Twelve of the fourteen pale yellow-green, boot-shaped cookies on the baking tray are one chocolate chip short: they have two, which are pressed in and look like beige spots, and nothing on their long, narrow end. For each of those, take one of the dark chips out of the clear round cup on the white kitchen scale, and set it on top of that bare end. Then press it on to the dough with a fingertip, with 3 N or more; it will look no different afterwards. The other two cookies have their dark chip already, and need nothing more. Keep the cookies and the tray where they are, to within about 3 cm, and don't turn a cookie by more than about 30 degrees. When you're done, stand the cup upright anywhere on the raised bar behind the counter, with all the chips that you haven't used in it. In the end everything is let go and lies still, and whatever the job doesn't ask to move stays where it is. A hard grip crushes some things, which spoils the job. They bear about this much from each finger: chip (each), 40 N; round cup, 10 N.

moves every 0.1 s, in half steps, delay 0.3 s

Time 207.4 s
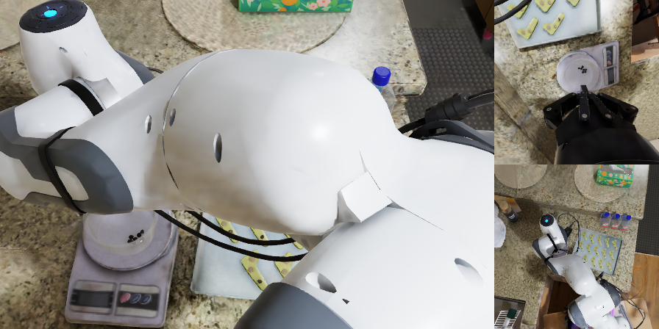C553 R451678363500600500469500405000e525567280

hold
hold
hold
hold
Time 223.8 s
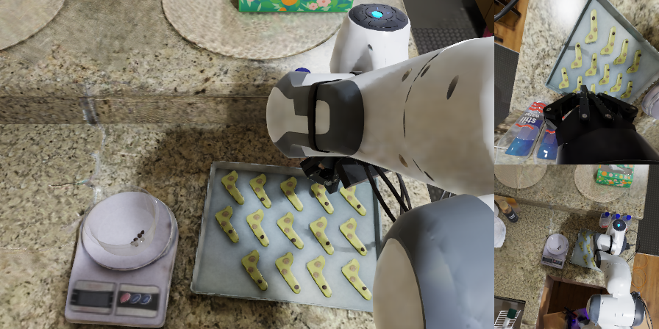C553 R538684380500600501410500457000e545561276

R311492466496442497500
R301496464496436497500
R294494469498432498500
R291496473496430499500
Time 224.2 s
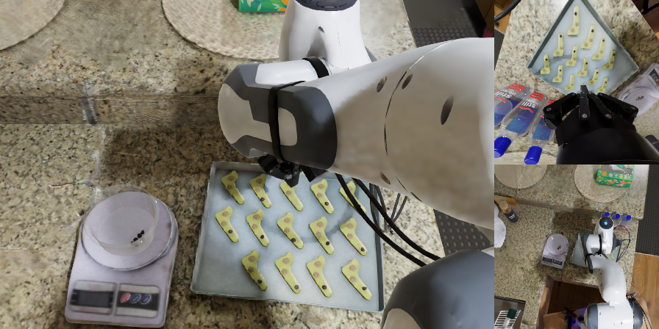C553 R514679374500600501421500439000e543559271

R300500479496430497500
R306502482496434497500
R329504490496440497500
R344504493496446497500
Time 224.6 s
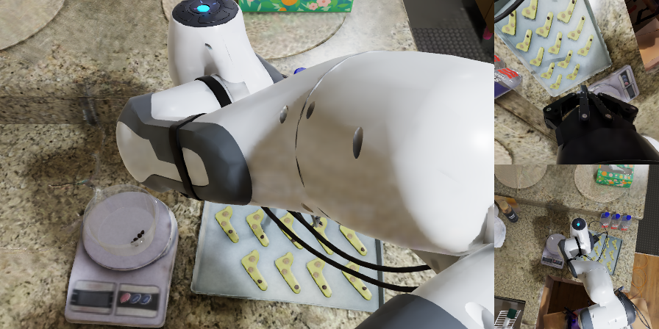C553 R482678366499600502445501416000e536561272

R384504501496458497500
R413504507496468497500
R449502512495480497500
R473500515496486499500
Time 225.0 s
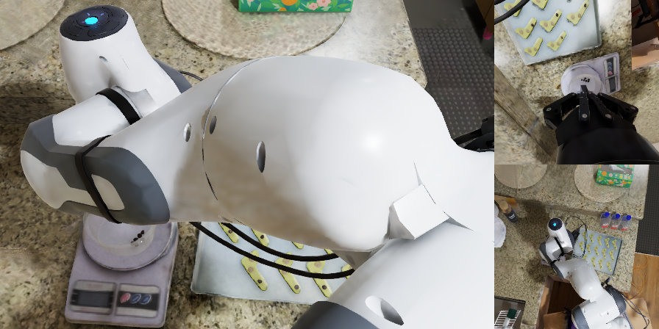C553 R458678362499600502469502405000e529564276

R485498515496490499500
R489498512496492499500
R492498511496494499500
R492498511496494499500
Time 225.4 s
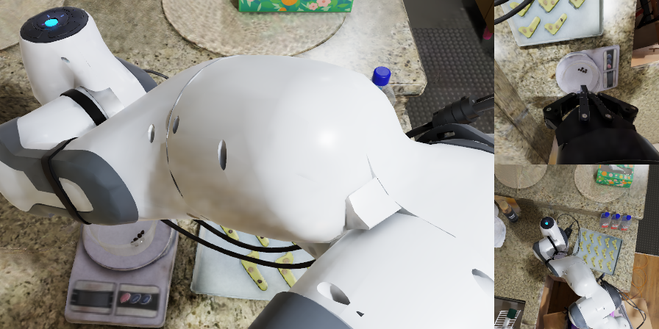C553 R453679362500600502475501403000e526566278

R492500509
R493502507
R495502503
hold
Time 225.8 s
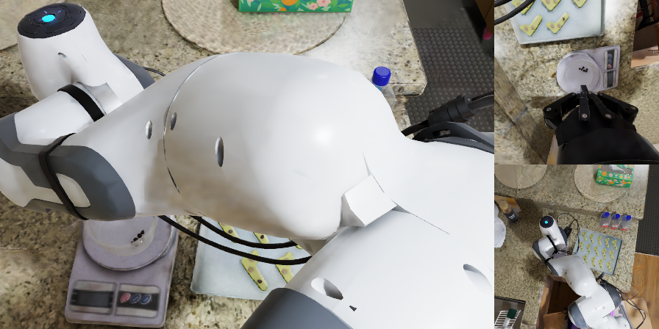C553 R452678363500600501477501403000e525566279

hold
hold
R501498496
R501498496
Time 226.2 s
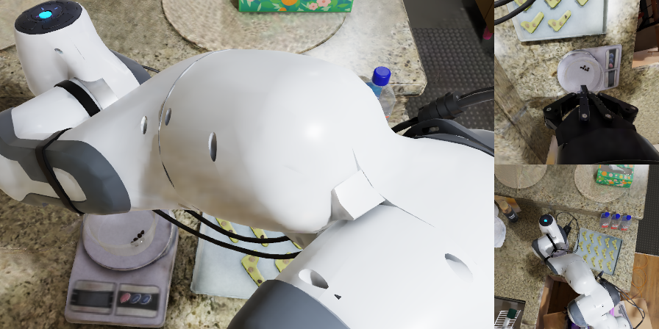C553 R452679363500600500478500402000e524567280

R501498496
R501498496
R502498498
R502498498
R511504496500500498514
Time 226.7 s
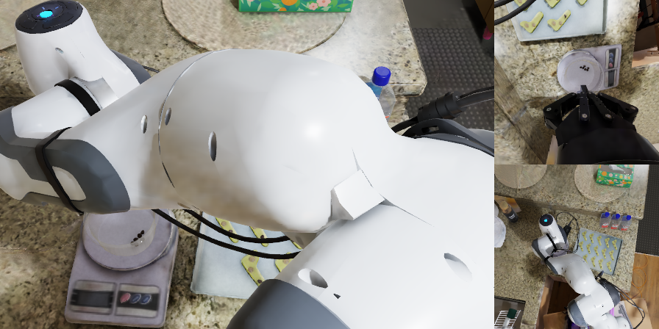C553 R451679363500600500478500402000e524567280

R519510496501500496512
R532530494501500494510
R542550492504500493500
R540566494504500493500
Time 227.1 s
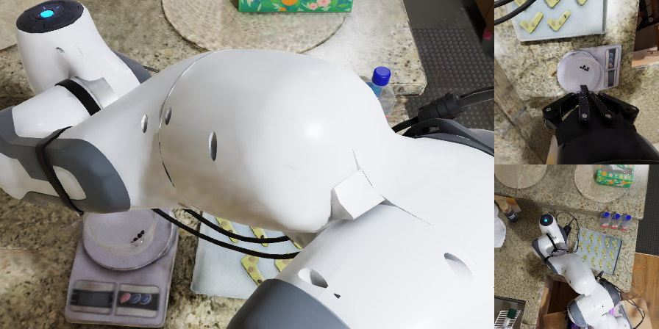C553 R452679363500600499478499403012e524567280

R531576498505498495500
R518568502507498497500
R509558504507498497500
R505538507507498497500
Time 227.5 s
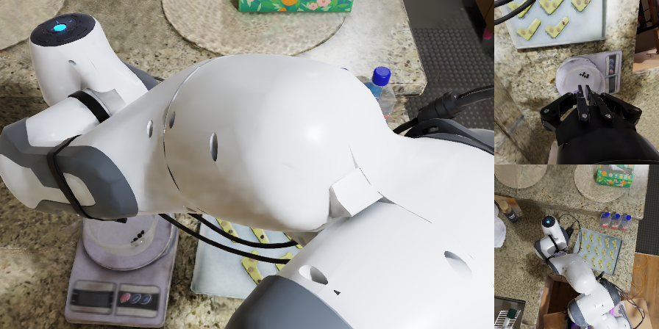C553 R457685362503600498477499403013e524568281

R503522507506498499500
R502512509508498500500
R502508509508498500500
R503508507506498499500
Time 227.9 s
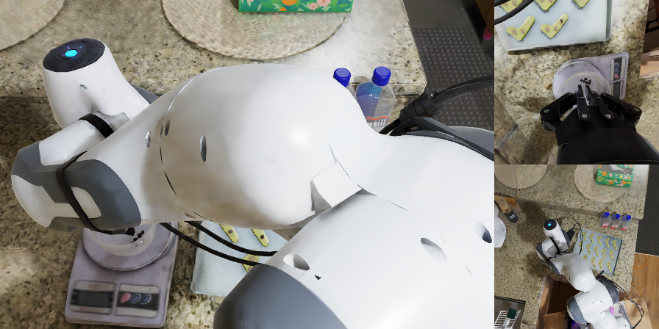C553 R458692361503600498477498403013e523569283

R505508505507498497500
R504508503
R502506500
hold
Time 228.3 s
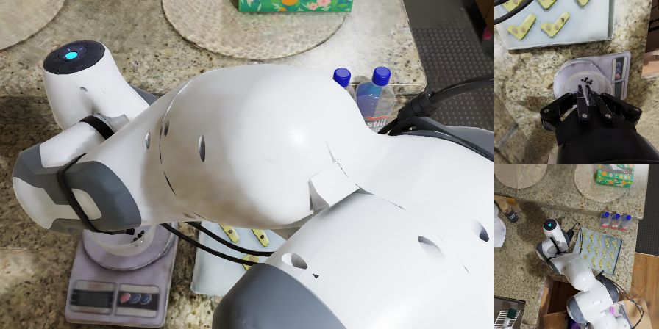C553 R458692362503600499478500402013e523569283

hold
hold
hold
hold
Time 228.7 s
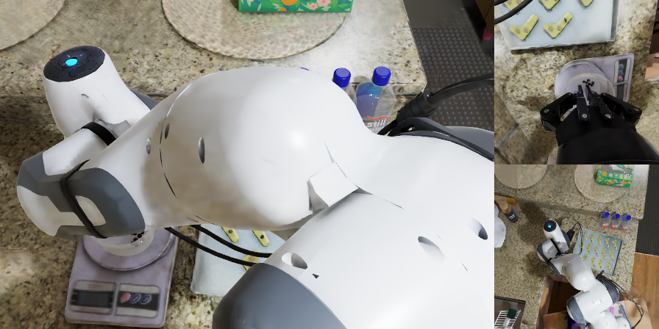C553 R458693362504600501479502402013e523569283

hold
R500502500
R500506500
R502508500
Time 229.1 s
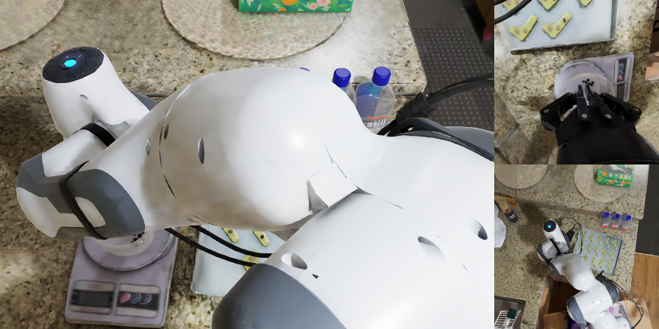C553 R458693362504600501478502402013e523569283

R504512501
R511510498
R515510497
R519508498
R520504500
R518500502
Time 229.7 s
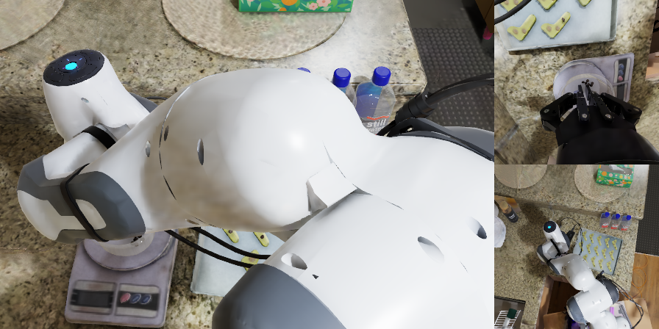C553 R458694362504600501478502402013e523569283

R516498501
R516498501
R514498501
R514498501
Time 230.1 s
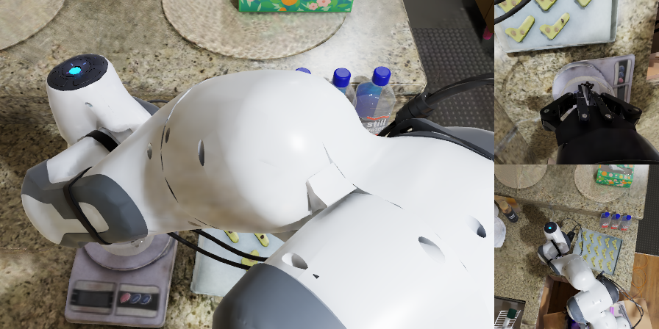C553 R460695361504600501478502403013e523569283

R514498501
R514498501
R510498500
R504498499
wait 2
R496498501
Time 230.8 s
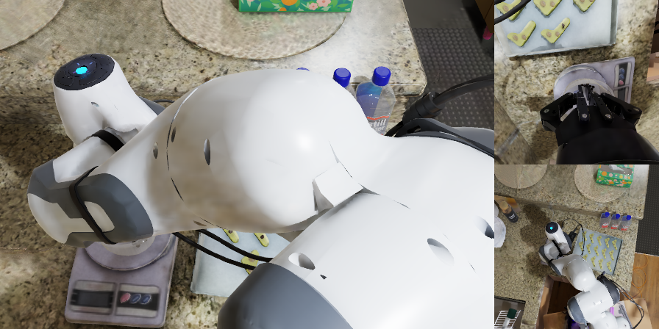C553 R461695361505600501477502403013e524568282

R496498501
hold
hold
hold
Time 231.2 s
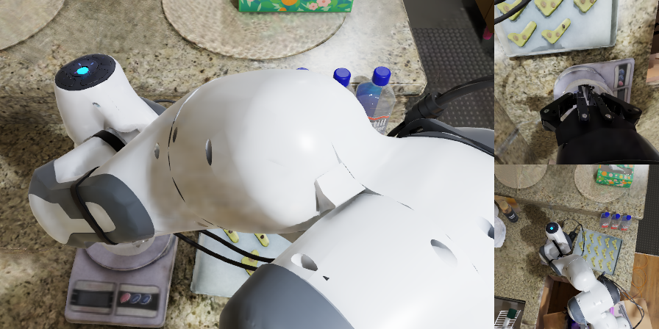C553 R461695361504600501478502402013e524568282

R496500497496500499500
R495500495494500499500
R495500493490502498500
R494498489487502495500
R494498491486502497500
R493500495490502498500
R496504497492502500500
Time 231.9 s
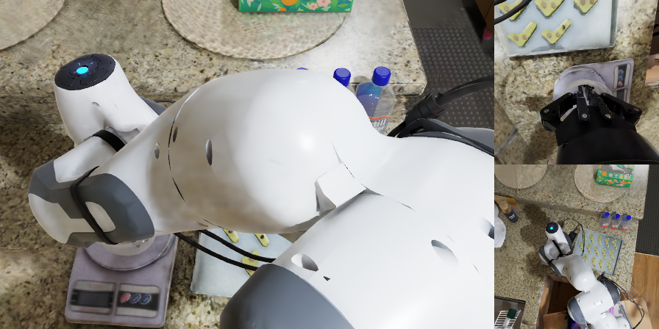C553 R462695361506600500478501402013e524568282

R498506498492502500500
R498506498492502500500
R498506498492502500500
R496504497494502501500
